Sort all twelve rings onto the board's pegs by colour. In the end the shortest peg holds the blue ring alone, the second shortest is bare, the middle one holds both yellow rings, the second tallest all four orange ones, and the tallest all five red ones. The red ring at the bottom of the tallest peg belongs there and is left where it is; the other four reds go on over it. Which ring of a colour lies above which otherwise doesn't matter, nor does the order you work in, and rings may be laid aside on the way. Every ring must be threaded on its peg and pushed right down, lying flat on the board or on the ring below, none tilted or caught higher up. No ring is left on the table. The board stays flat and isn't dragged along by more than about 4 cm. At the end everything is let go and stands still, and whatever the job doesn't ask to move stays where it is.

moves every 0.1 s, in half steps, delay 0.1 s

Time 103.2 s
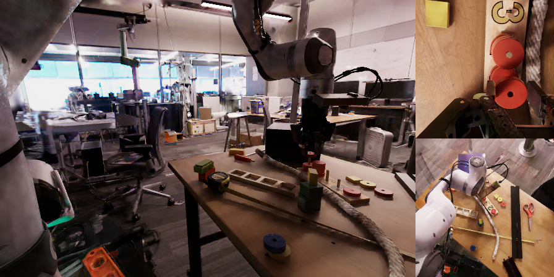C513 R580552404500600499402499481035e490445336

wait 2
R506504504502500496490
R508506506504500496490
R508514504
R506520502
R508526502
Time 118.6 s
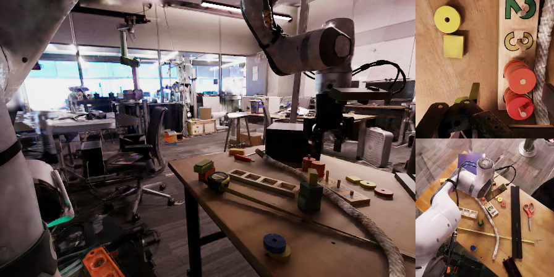C513 R589548392500600497401499484065e493445332

R630556431506500498500
R610590474508498494500
R572610510508498494500
R548612531508498494500
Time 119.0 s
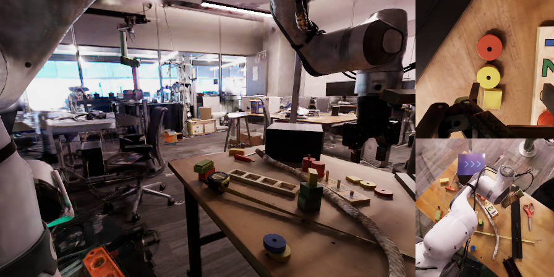C513 R605552376500600497401500485065e500451328

R528592530506498498491
R519570523506498500491
R519540521506500500493
R521522519506500498500
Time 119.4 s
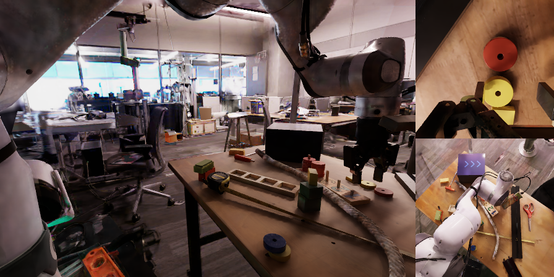C513 R606565377500600497401499485056e504458330

R521512519508500498500
R521512519508500498500
R519514519506500498500
R519514517506500498500
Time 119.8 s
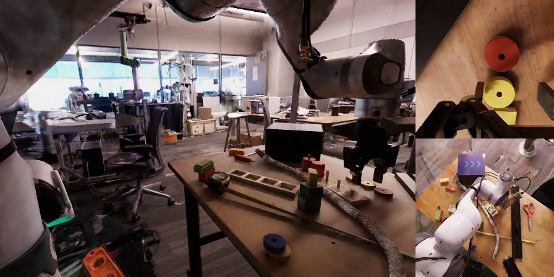C513 R606565378500600497401500485056e504459330

R517514515
R515512511
R510508507
R506502502
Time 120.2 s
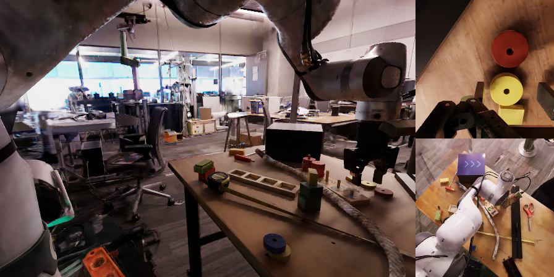C513 R608567379500600499401500485056e505461330

hold
R500496498
R498496496
R496498496
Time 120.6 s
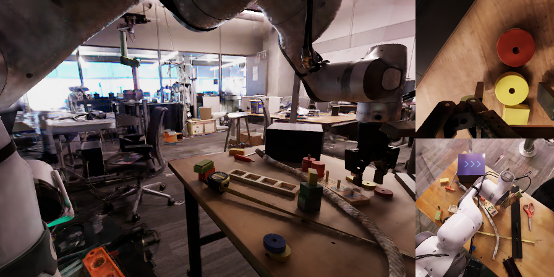C513 R609568380501600500401501485056e505463330

R496498498
R496498498
R494498500
R494498500
R494498500
R498498500500500500471
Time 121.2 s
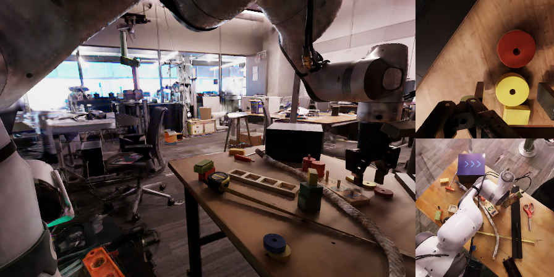C513 R609567380501600500401501485056e505463330

R500498500500500498471
R500498500500500498474
R500498500500500498483
R500498500500500498492
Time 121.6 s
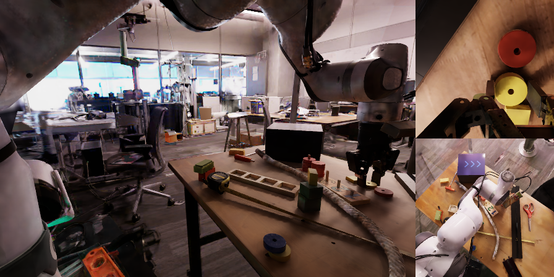C513 R609567380501600500401501485035e505463330

R498498500500500500492
R498498500500500500492
hold
R496482500
R496466500500500502490
R496436498
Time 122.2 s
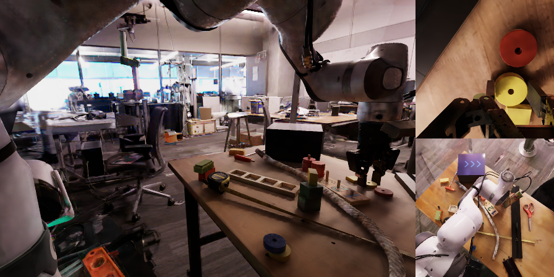C513 R610567380502600500401502485035e505462330

R494410498
R456406499
R422410503
R371442509498498506490
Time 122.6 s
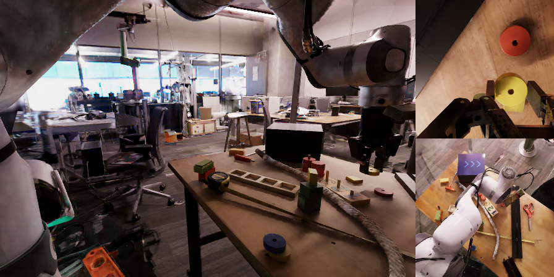C513 R609556381503600501401503484035e503457329

R333468512496498506490
R337496509498498504490
R356512502
R402518490
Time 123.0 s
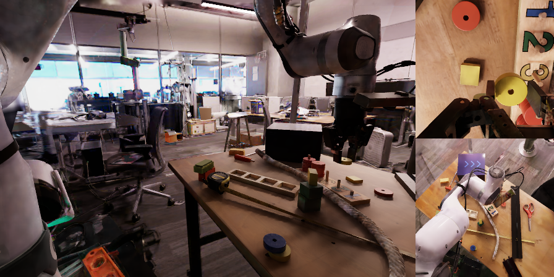C513 R591552385500600501402501481035e494443329

R445518483
R477512485
R493508490
R498502494
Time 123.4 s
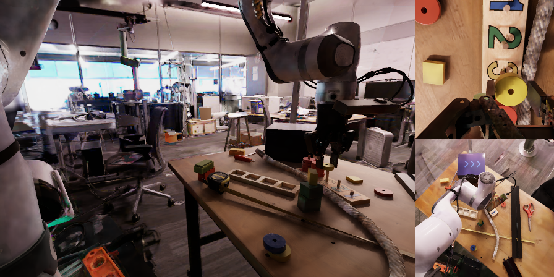C513 R581555384500600501402500481035e489438328

R502498496
R504494496
R504494496
R504494496
R504494496
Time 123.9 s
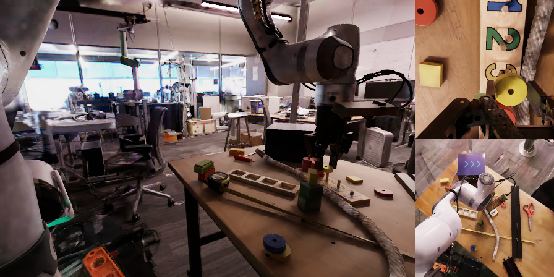C513 R581556384500600501402500481035e489438327

R504494496
R502494496
R502496496
R502500496
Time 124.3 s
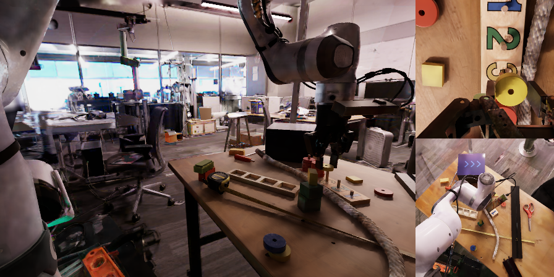C513 R581555384500600501402500483035e489437327

R500500496
hold
hold
hold
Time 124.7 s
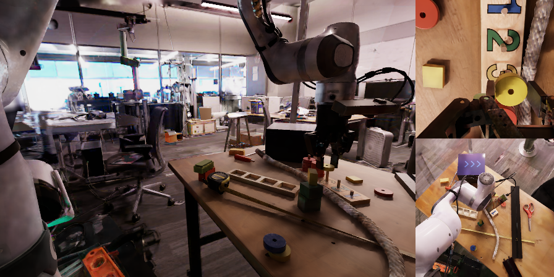C513 R581555383500600500402501483035e488437327

hold
R502502502
R504504502
R504504502
R504506502
R506508502
R506510502
R506512504
R508514504
R508516504
R510518507
R510516507
R510516507
R512516507
R512516507
R512516507
R510514507
R510508507
R510506507
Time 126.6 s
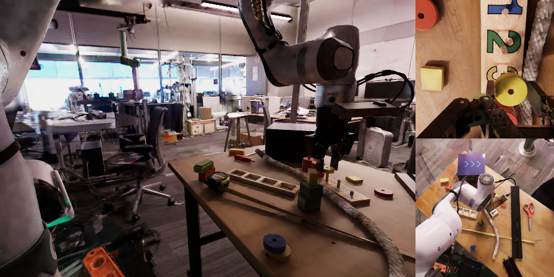C513 R581557383501600500402501483035e489438328

R508506504
R504506502
R502506500
hold
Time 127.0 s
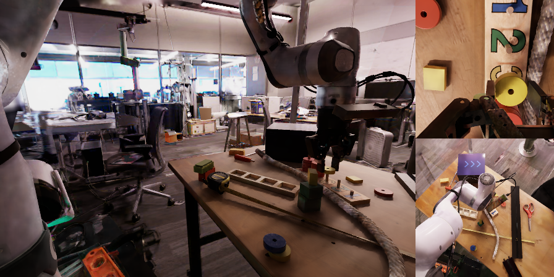C513 R582558384500600500402500483035e490439328

R500492502
R500488500
R498488500
R494492498
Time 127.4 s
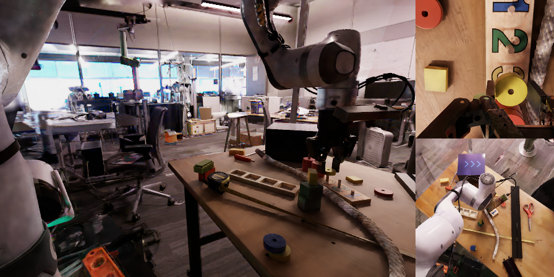C513 R583558384501600500402501483035e490440328

R494492498
R492494498
R492494498
R492494498
R492496498
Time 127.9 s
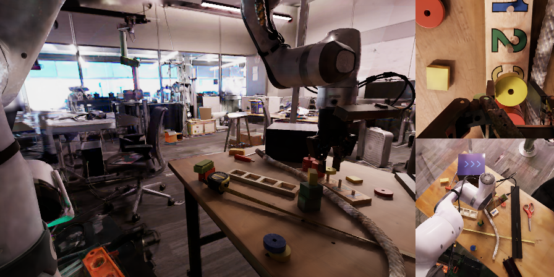C513 R584558384501600501402501483035e490440328

R492498496
R490500495
R490502495
R492502498
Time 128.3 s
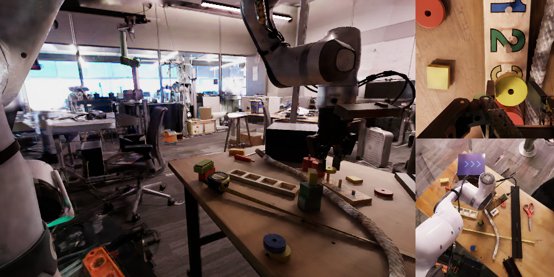C513 R583557384501600500402501483035e490439328

R496502498
hold
hold
hold
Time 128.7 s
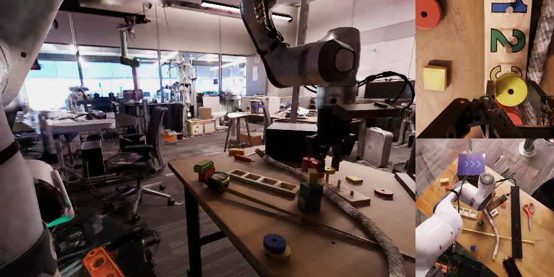C513 R582558384500600500402501483035e490439328

hold
R510502505500498498490
R518504509
R521512509
R523518509
R525528510
R529538510
R531542510
R533540512
R529534510
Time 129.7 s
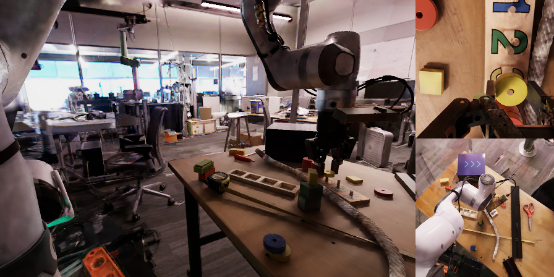C513 R582560383499600500402499483035e491440329

R527526510500498498490
R525518510502498496521
R527512510502498496521
R522498507500498498530
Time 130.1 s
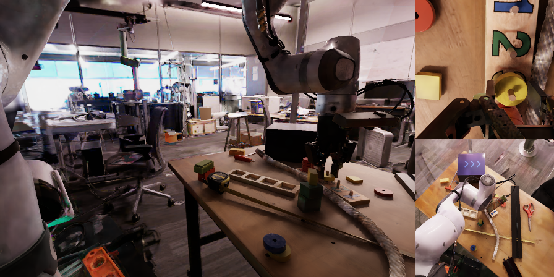C513 R582562383499600499402499483040e492441329

R516486503500498500521
R516460503500498500512
R514434501
R549434479
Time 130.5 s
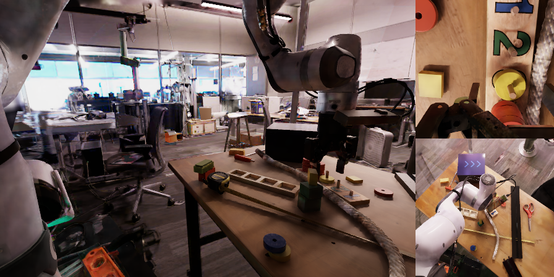C513 R583560383499600499402499482065e491441328

R585446457
R624470431
R653494415
R652538435502498496500
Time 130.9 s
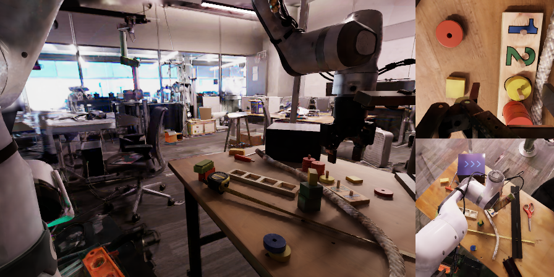C513 R591550376499600499402499482065e493441325

R640576466504498492500
R598602498504496494500
R565610520502496494500
R539592526502496498491
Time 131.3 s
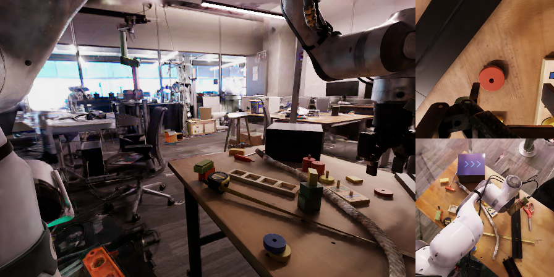C513 R607556366500600499402500482065e501449323

R523570523502498500491
R521542519502498498494
R523522517
R523512517
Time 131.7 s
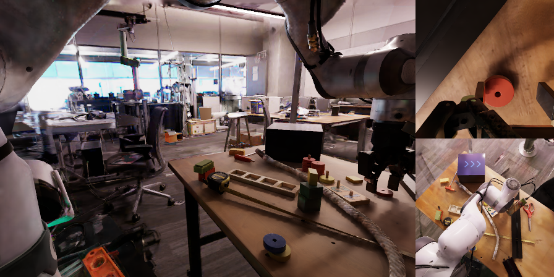C513 R607566367499600499402498482056e504455325

R523512517
R523512517
R521514517
R519514515
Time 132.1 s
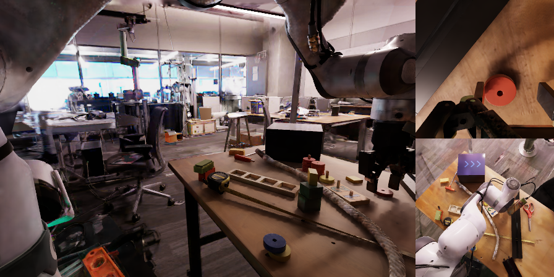C513 R608565367499600499402499482057e505456325

R515514511
R510510507
R506504500
hold
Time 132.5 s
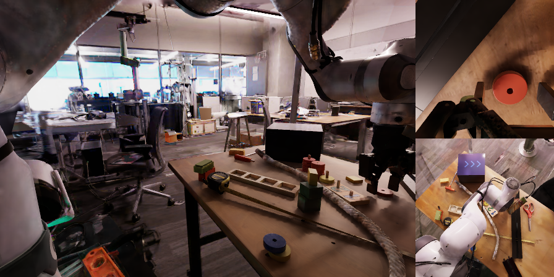C513 R610568369501600500402501481057e506459326

R500496498
R498494498
R496496498
R494498498
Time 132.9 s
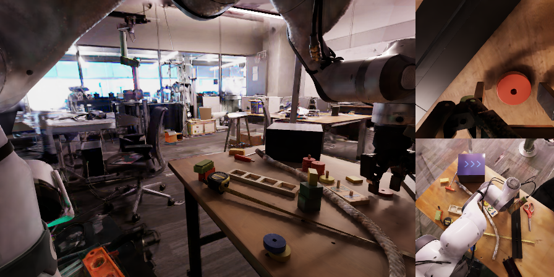C513 R611567369501600500402501481057e506459326

R494498498
R494498498
R494498498
R494498498
R498498500500500500470
R500498500500500498470
R500498500500500498473
R500498500500500498483
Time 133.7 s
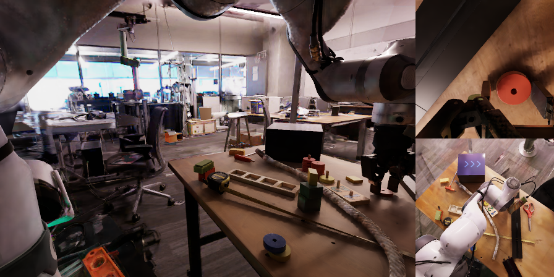C513 R611567369501600500402501481040e506459326

R500498500500500498491
R500498500500500498492
R500498500500500498492
hold
